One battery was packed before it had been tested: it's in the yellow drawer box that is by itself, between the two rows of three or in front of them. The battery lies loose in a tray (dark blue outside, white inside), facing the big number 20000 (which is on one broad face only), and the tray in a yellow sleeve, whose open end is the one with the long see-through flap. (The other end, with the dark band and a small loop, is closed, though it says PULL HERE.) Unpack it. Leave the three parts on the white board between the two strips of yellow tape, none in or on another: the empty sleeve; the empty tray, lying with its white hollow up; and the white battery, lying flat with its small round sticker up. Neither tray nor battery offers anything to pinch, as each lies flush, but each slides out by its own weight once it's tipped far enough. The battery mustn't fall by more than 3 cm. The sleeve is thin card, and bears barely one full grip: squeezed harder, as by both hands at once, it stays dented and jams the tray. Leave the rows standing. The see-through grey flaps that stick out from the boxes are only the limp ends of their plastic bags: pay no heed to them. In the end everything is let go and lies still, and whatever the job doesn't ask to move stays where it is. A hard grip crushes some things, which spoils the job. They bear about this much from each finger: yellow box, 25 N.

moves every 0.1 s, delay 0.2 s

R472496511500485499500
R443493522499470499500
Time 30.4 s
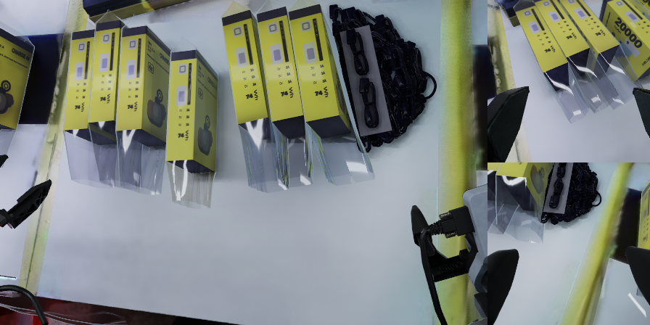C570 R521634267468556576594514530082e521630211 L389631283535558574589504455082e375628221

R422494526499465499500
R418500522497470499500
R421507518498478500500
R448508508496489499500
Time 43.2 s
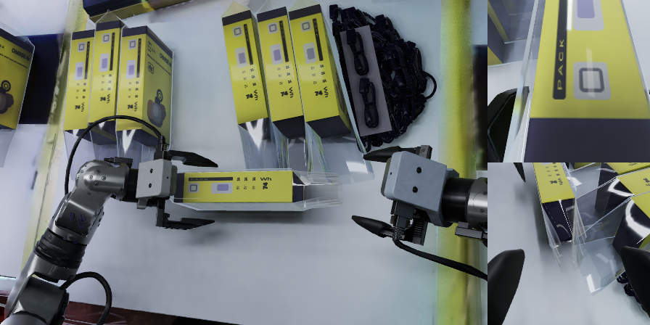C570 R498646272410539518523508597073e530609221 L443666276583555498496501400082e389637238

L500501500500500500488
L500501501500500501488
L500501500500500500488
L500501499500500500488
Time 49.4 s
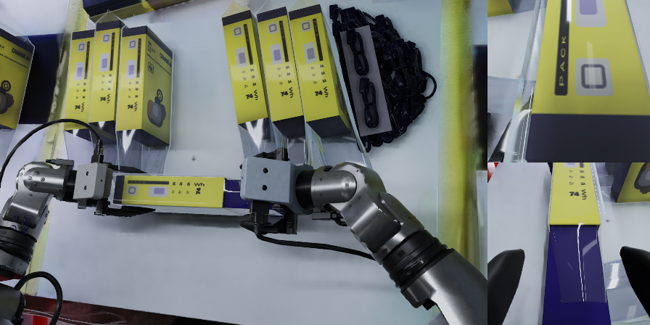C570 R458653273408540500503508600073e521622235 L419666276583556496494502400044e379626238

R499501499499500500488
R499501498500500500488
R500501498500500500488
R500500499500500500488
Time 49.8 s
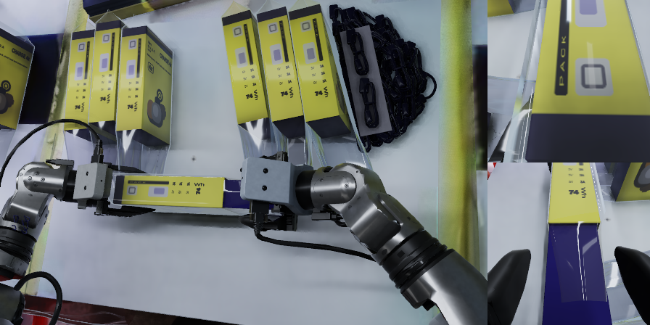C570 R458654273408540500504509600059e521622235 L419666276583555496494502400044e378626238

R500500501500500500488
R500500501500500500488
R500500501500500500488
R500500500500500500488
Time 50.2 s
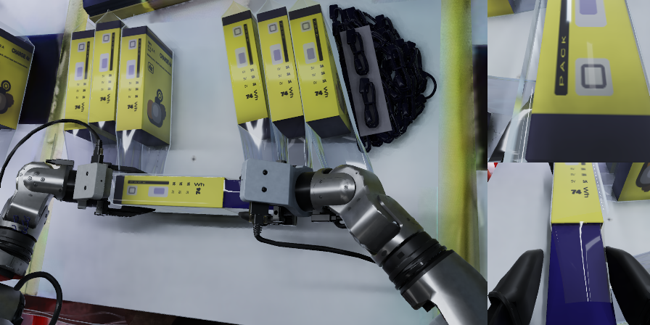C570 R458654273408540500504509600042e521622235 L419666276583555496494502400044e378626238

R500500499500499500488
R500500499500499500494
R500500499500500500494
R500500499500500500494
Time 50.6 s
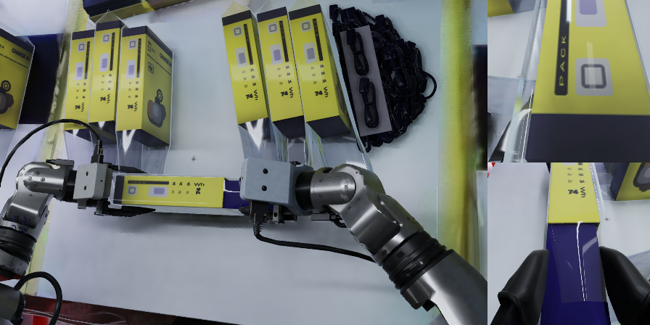C570 R458654273408540501504509600037e521622235 L419666276583555496494502400044e378626238

R500500499500500500504
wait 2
R502498499 L498498500
R504496499 L495497500
R509496499 L489497501
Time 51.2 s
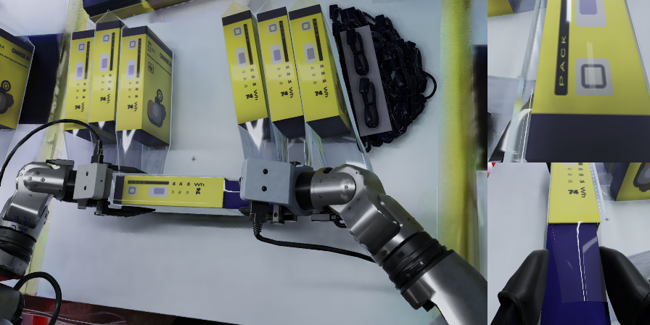C570 R458654273408540501504508600037e522622234 L419666276583555496494502400044e378626238

R513496500 L483497502
R517496500 L477498503
R518496500 L475498503
R518495501 L474498503e499493508
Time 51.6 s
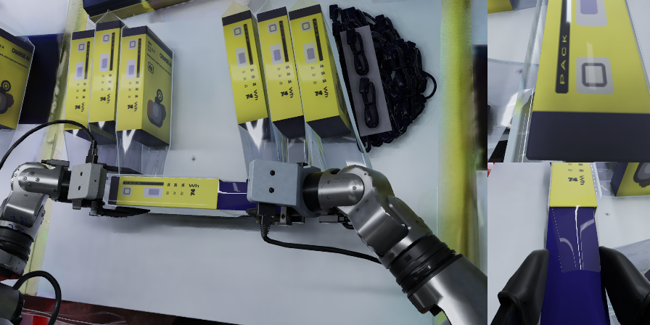C570 R462653272409542500504509600037e523621233 L415666276583555495494500400044e378626239

R517495501 L475497503e501493510
R516495501 L478498502
R514495501 L481498502
R509495505 L484496503501490500500
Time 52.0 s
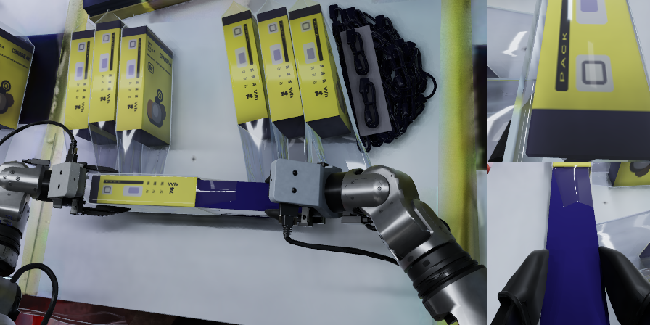C570 R469654272409542500504509599037e525619231 L406666277583556496495500400044e378623241

R504496510501501503500 L484493501501481500500
R501497513501502502500 L489495499500475499500
R501498514502503502500 L493494505502474498500
R501499512502503501500 L494495508503479498500
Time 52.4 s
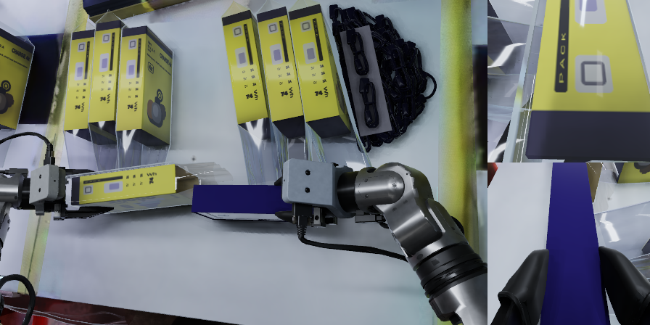C570 R471654272409540497501511599037e525619231 L399666277581558513516500401044e375619238

R501500510502503501500 L496496508503485498500
R501500509502503500500 L499498506503492498500
R501500508502503500500 L500499503502498499500
R501499508502503500500 L502500502
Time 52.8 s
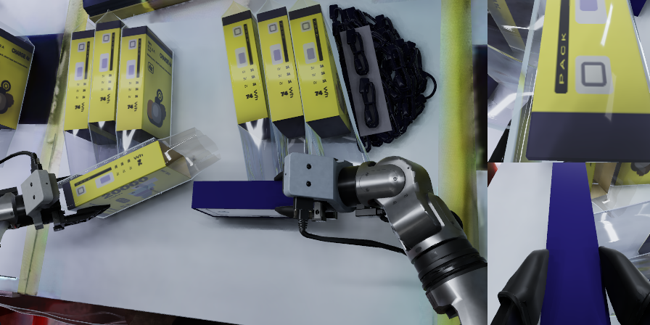C570 R471654273408539496501511599037e524620232 L397666279576557532538501408044e371616232

R501499508502503500500 L502501500
R501499508502503500500 L501501498
R501499507502503500500 L502501498
R501499506502503500500 L502501498
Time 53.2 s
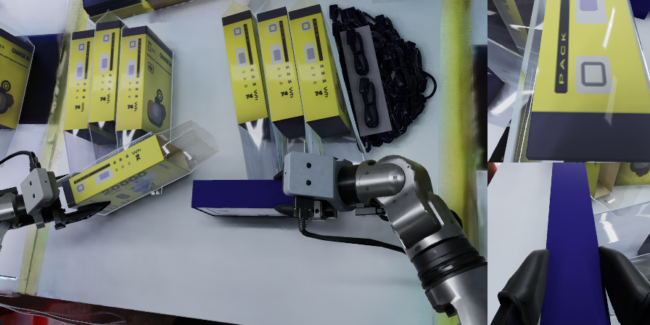C570 R470654273408539497501511599037e524620232 L397666280576556533539502408044e371616232

R501499505 L502501498
R501500503 L502501498
R501500502 L502500498
L501500498
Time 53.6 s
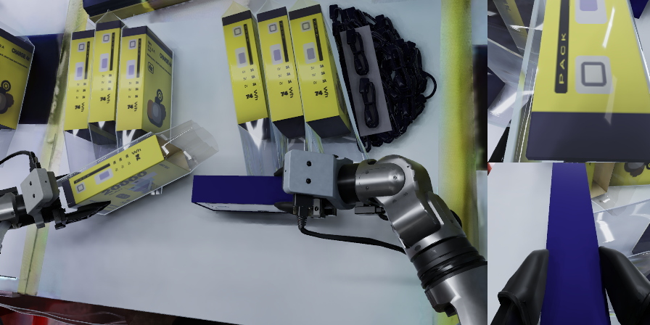C570 R470654274408539499503509600037e524620232 L397666280576556533539502408044e371616232

hold
hold
hold
L500500499500500499527
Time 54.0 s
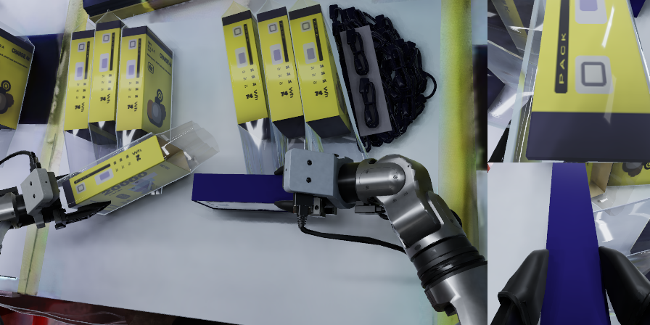C570 R471654275408539500504509600037e524620232 L397666280576556533538502408044e371616232

L500500499500500499527
L499499501501499500517
L499498503
L499498503
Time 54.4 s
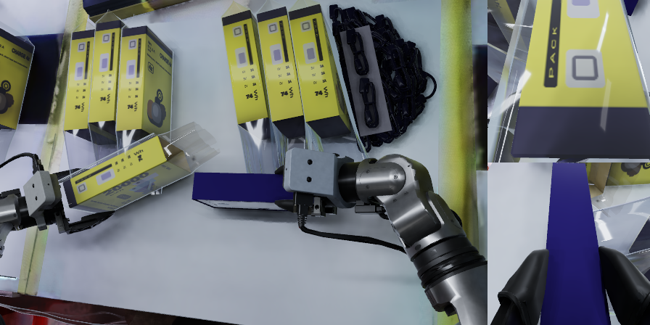C570 R471654275408539500504509600037e524620232 L397667279577556531537501407069e371617232

L500498502
L500498502
L501488502
L503478502
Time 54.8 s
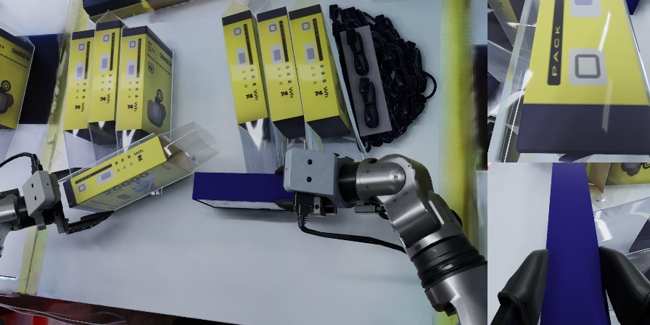C570 R471654275408540500504509600037e524620232 L397667279576556532538502408069e371615232

L518465501499505500500
L534458500499510499500
L549464499499514499500
L557473498499514499500
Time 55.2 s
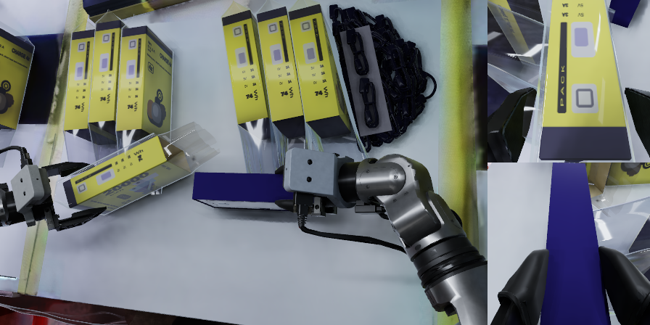C570 R471654275408540500504509600037e524620232 L401656280577557529533503406069e370609232

L559485497499514499500
L555494494498515502500
L551502494498515502500
L546508494498514503500
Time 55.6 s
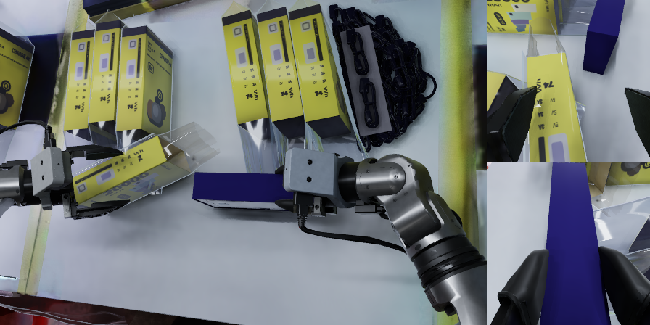C570 R471654275408540500504509600037e524620232 L421647280583554515516503401069e371606237

L536515495498514503500
L528519495499514504500
L514516497499509503500
L504510499500504503500e506510504
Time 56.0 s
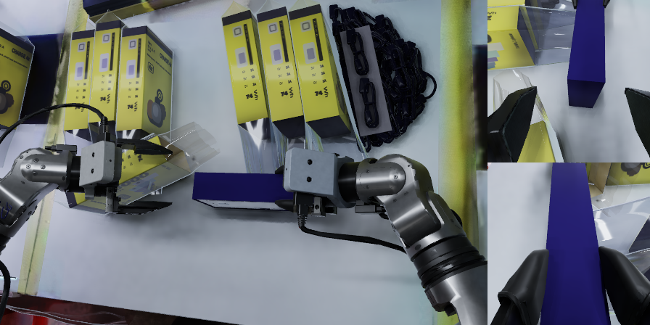C570 R471654275408540500504509600037e524620232 L436649278584555500499502400069e375613243

L500504500
hold
L501498502
L501498501
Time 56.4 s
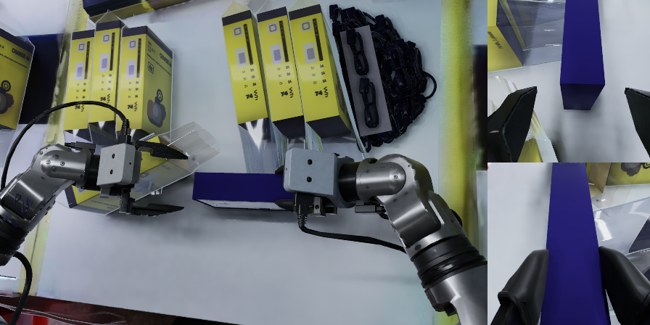C570 R471654275408540500504509600037e524620232 L436652278582557497496501400069e377617245

L501499501
hold
hold
hold
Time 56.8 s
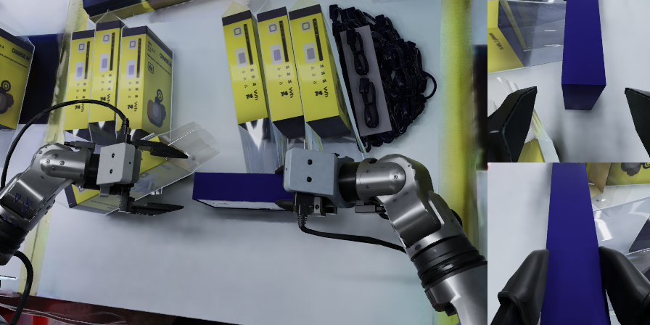C570 R471654275408540500504509600037e524620232 L437652278582557496495501400069e377617245

hold
L509508497500500500494
L518517495500501500494
L529526493500501500491
L535529494500501501494
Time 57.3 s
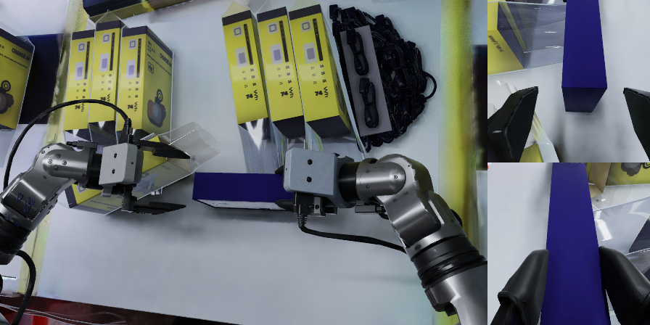C570 R471654275408540500504509600037e524620232 L440654278583556496495501400064e379619246

L528525497500499502492
L518520498499499503495
R500498494507500500500 L508510494506499501500
R500496488514500499500 L505503490513500500500
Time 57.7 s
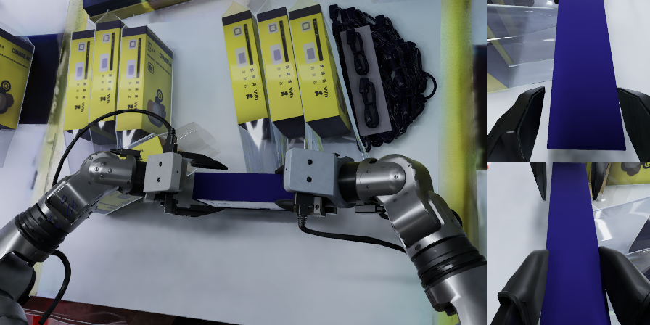C570 R471654275408540500504509600037e524620230 L450662276582556496494501400054e383625247

R498495478526499498500 L502497482526501498500
R495495472534498498500 L503494477535502497500
R493499466542498498500 L503496472542503496500
R493503464546497497500 L505496471546504496500
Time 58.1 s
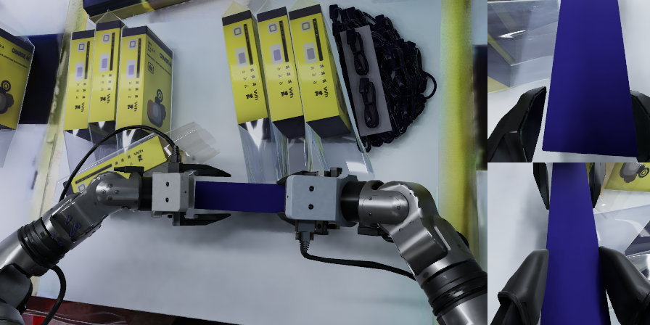C570 R471654268409541511505484599037e527618223 L449664273582557512497525403054e380626242

R493509466545497497500 L506500471545504495500e493509464
R494513468543497497500e490519462 L505503472544504496500e498512466
R495514475535497498500e487523469 L505504479536504496500
R497514480527497498500 L504505484529504497500
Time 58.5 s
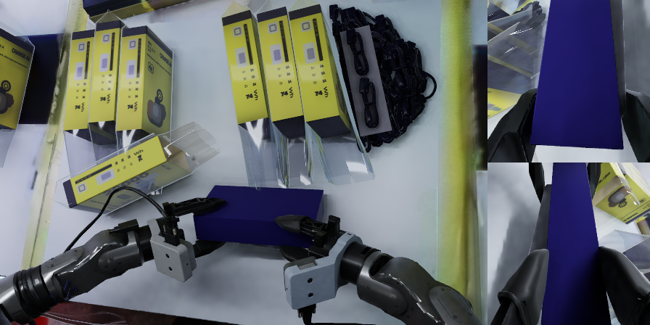C570 R470658258411534531503437577037e527618210 L449667265583542538498570428054e376627231

R497510487515497498500 L504504487515503498500
R497506490505498500500 L504501490506502498500
R497503493 L500499489500502498508
R497502494 L497498488499501498508
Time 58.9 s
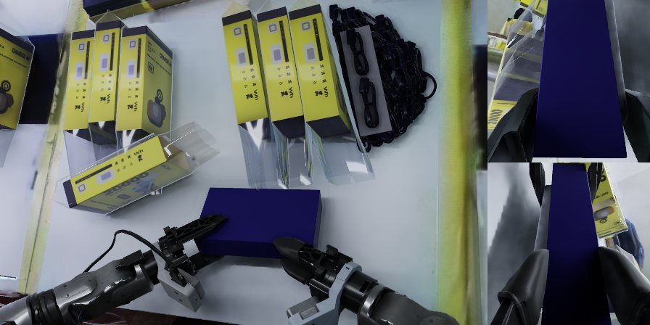C570 R470662254411528536498419559037e524623204 L449668264584530545496586449054e377629226

R497502494 L491497485498502499512
R497502495 L487493484498502498508
R498502495 L483489482498502497510
R498501496 L481488481499501497507
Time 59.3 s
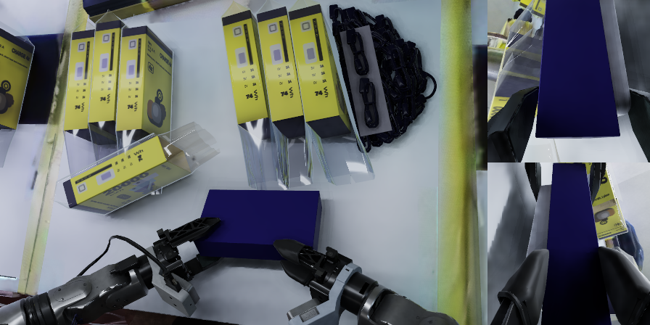C570 R470662254411528536499419559037e524623204 L445668261584531545495586450069e375625225

R499501498 L480487481498500496508
L481488481498501496505
L489492486497501497500
L498495490497501497500
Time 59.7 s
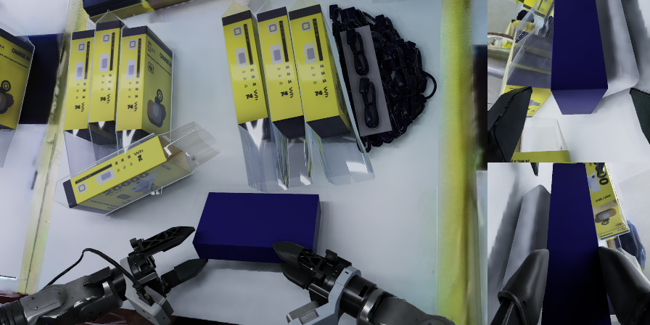C570 R469662253411527536499420560037e524624203 L437665257584530545495587451079e371618223

L503498492497500497500
L502500492497500498500
L502500492497500499500
L502501492497500499500
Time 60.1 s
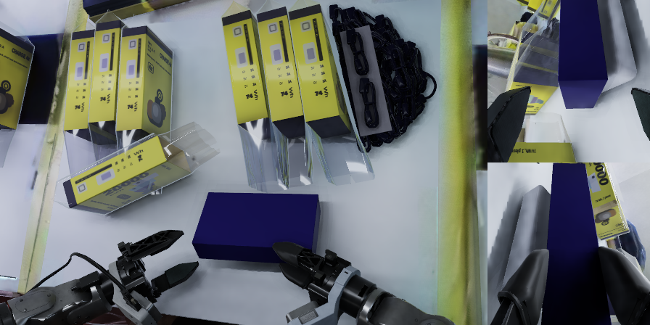C570 R469662253411527536500420560037e524624203 L436663257585529545496587451079e370615223

L501501493497500499500
L500501496
L500501497
hold
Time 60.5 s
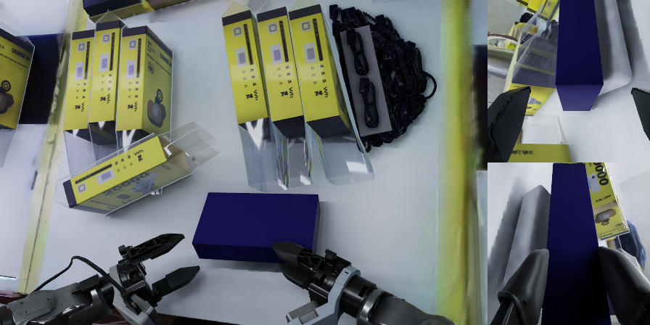C570 R469662253411527536500420560037e524624204 L436664255585529544497586450079e370615223

hold
hold
hold
hold
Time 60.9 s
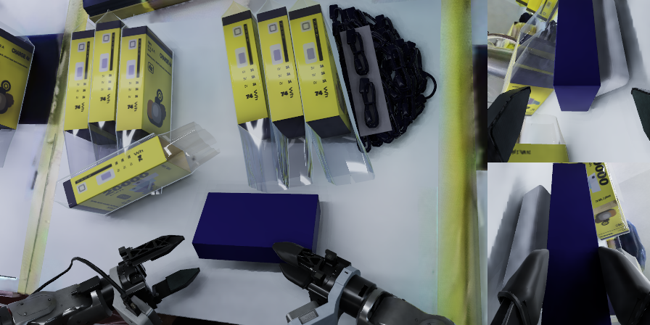C570 R469662253411527536500420560037e524623205 L436664254585529544497586449079e370615223

R501492509493500500500
R501484519486500501500
R504474530474501502500
R507468537465503504500
R508465539459504505500 L505492507494499503500
R508466539456504506500 L511483513488497507500
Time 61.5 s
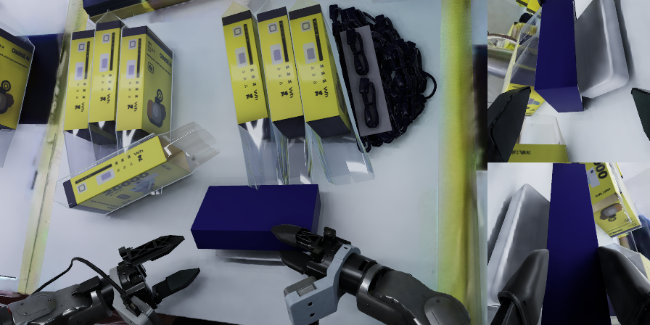C570 R471655261410536525497437578037e527619212 L436664254585529544497586449080e369614223

R519475523461514514500 L520481516484495508500
R531484509466525521500 L526486514483495508500
R539491499472533523500 L529495511482495509500
R538485505479535524500 L528502507481495510500
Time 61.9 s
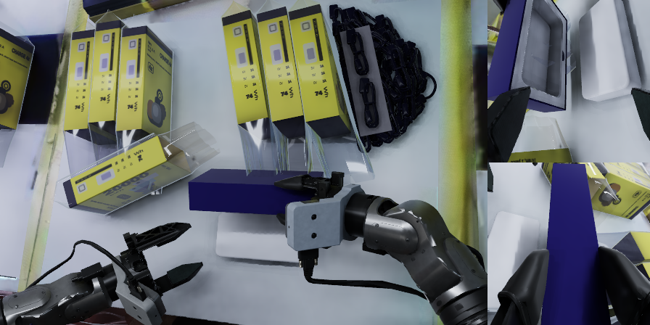C570 R476647267408535519514484598037e529611218 L442659259581542541493576436080e371616227

R537489501480534524500e501480477 L527508502481495511500
R535492499480534524500e499482480 L523513500481495512500
R533495497482534523500 L521515499481495513500
R532498496482534522500 L519516499482495513500e545528527
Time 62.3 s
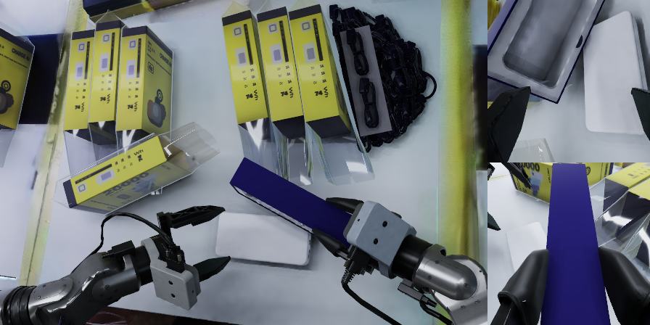C570 R488647262415522549553524581037e530603210 L454659260575558533490559420080e380629233

R529505492481534522500 L519516499482494512500e546521526
R527510488479533522500 L517517502483493512500
R524515485478533522500 L516515503483494512500
R522518482477533523500 L515516500482494512500
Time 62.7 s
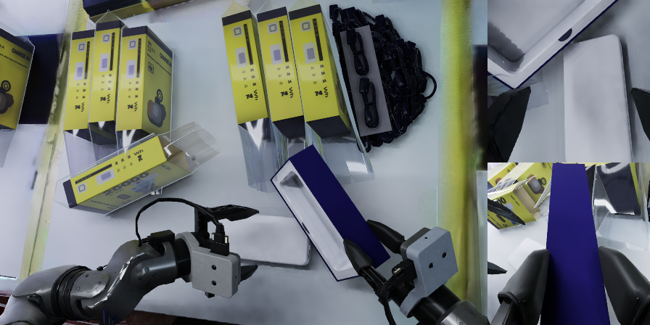C570 R497649257437519575569558543037e529599204 L462663259566572522487540409080e395638243

R518519490484521522500e495514478 L514515500482494512500
R516521497491509521500e494526480 L514513500482494511500
R514520501496500519500 L512510501482494511500
R512518499495498519500 L511508502482494510500
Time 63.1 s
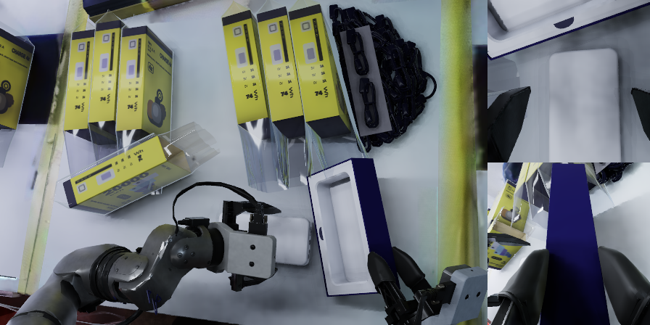C570 R503655254456519588557581511037e528601199 L468667257554584508488518402080e408638249

R507513495495499513500 L507504503489496506500
R504508495495500506500e498507496 L503501503495497503500
R501503496 L501498504
L502496504
